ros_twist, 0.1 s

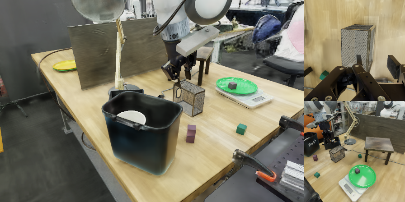R 475 88 144, 0 -28 -96, 2 96 -28, 46. Camera 24 560 428, 70 -52 -50, -60 -80 -2

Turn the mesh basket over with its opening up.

twist: {linear: {x: 0.013, y: -0.003, z: -0.014}, angular: {x: -0.65, y: 0.02, z: 0.01}}
gripper: {position: 0.046}
